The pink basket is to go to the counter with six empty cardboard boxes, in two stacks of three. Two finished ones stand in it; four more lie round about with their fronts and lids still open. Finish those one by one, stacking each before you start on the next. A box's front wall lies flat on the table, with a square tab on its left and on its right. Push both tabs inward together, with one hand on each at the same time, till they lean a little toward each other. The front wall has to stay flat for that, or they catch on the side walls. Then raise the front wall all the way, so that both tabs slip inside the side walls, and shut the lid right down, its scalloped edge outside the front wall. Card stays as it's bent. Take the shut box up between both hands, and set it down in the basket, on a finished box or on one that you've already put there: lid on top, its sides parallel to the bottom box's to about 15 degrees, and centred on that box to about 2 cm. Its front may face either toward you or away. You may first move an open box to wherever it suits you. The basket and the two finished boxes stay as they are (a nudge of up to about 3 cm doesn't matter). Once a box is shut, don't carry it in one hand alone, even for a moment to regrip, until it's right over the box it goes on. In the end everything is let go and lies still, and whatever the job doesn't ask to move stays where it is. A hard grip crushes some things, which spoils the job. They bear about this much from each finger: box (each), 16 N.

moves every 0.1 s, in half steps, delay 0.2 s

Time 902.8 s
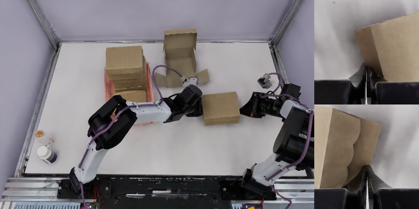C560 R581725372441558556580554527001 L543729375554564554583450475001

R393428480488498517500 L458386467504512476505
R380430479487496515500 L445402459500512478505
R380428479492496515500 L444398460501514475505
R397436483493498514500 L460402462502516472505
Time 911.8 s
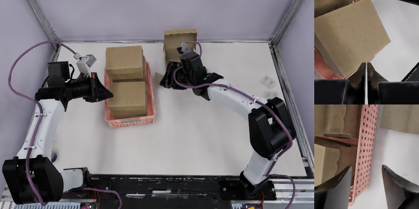C560 R506704393449559563585548524045 L455687369568551553573448456002

R567546519495508471500 L541518485510490511500
R567550519494508469500 L537516494511486510500
R568554518494506469500 L539522499513484509500
R571552528496508469500 L556532491514486511500
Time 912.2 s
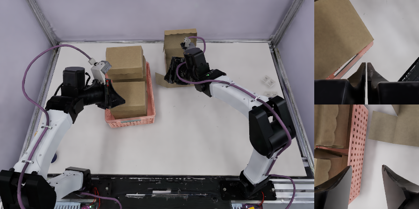C560 R511703399454557568587542523045 L467688363570550551571452449002

R565548520493508472500 L540526496513486509500
R564546523495508471500 L534524506515482508500
R562542524495506471500 L536526510519480507500
R567544530497508470500 L550534503519482507500
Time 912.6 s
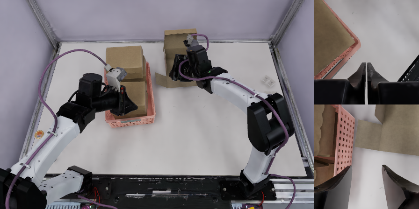C560 R516704404460558571591536522045 L478691358571550549570456443002

R563546521496508473500 L539528504516482506500
R565548520496508473500 L535524512518480505500
R564544523496508473500 L537530518520478504500
R566542533498508472500 L551544509518482505500
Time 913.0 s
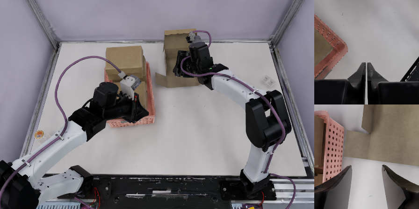C560 R520705410465557574593530520045 L489694353572549549568461438002

R561540526497508475500 L537542509513482505500
R563540526497508475500 L535538514515480504500
R561542526497508475500 L539534517518478500500
R565540534498510472500 L553542510521482501500
